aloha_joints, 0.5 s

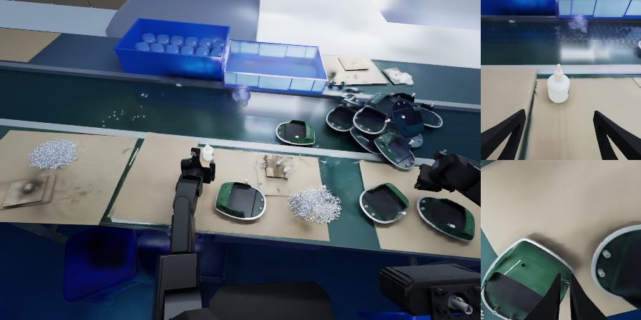R joints -51 65 65 -84 -89 -45 63, 428 -496 108, 13 -8 -99, -50 -87 0, 9. L joints 16 -20 -1 82 22 -11 -32, 560 297 99, 90 -16 -41, -17 -99 0, 74. Camera 91 206 775, 57 -6 -82, -5 -100 5
[0.279, -0.356, -0.022, 1.434, 0.384, -0.200, -0.567, 0.74, -0.883, 1.142, 1.138, -1.466, -1.551, -0.789, 1.093, 0.09]

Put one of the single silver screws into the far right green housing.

[0.279, -0.356, -0.022, 1.434, 0.384, -0.200, -0.567, 0.74, -0.742, 1.300, 1.074, -1.476, -1.690, -0.698, 0.958, 0.02]
